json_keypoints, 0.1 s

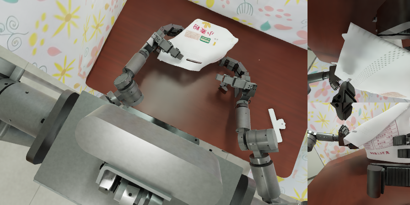R 415 -127 117, 2 100 7, -60 -4 80, 119, tips -61 -29 152, -94 -157 147, -78 -190 142, -6 -90 64. L 429 68 119, -2 -98 -18, 69 12 -71, 126, tips -60 56 144, -107 210 117, -78 225 116, -11 105 33. Camera 64 3 932, 15 7 -99, 44 -90 0
{"right": {"points": [412.4, -246.8, 108.7, 456.6, -124.3, 61.4, 373.3, -129.8, 172.0], "thumb": [-61.0, -29.2, 151.9], "index": [-93.8, -156.8, 147.4], "middle": [-78.2, -189.7, 142.5], "ring": [-5.6, -89.9, 63.8]}, "left": {"points": [431.0, 186.5, 140.6, 479.6, 77.2, 66.8, 378.7, 59.7, 171.5], "thumb": [-60.4, 56.2, 144.1], "index": [-107.0, 209.7, 117.1], "middle": [-77.7, 224.9, 115.8], "ring": [-10.8, 104.8, 32.8]}}

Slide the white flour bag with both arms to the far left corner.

{"right": {"points": [418.4, -237.3, 109.6, 461.0, -113.2, 61.5, 375.1, -122.1, 175.7], "thumb": [-60.5, -28.5, 151.9], "index": [-93.7, -156.6, 147.4], "middle": [-78.1, -189.6, 142.5], "ring": [-5.6, -89.9, 63.9]}, "left": {"points": [424.2, 191.8, 141.8, 472.9, 84.6, 66.3, 373.8, 64.0, 168.6], "thumb": [-60.3, 55.9, 144.1], "index": [-106.8, 209.4, 117.4], "ring": [-11.0, 104.8, 32.3]}}
